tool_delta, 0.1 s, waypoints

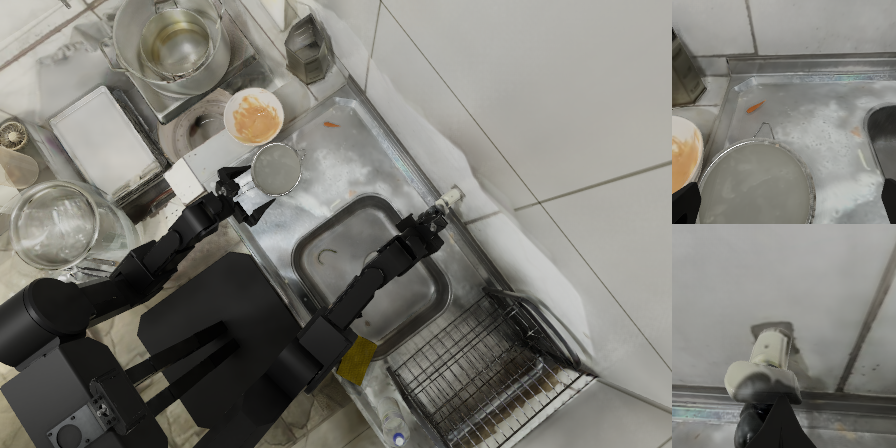R 241 946 113, 69 42 59, 64 3 -77, 0. L -191 973 194, 74 37 57, 60 2 -80, 100. Camera 1287, 0 99 10, 100 0 0

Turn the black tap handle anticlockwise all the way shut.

R505501506499500496501 L500502499
